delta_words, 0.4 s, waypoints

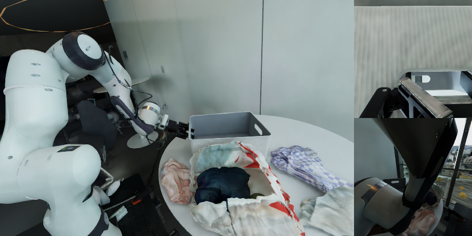R 10 438 743, 86 49 -10, 11 0 99, 70. Camera 564, -8 39 92, 98 20 0

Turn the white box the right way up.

R right 21 down 19 away 9 tipnear 1 cw 1 tipright 7 open 17
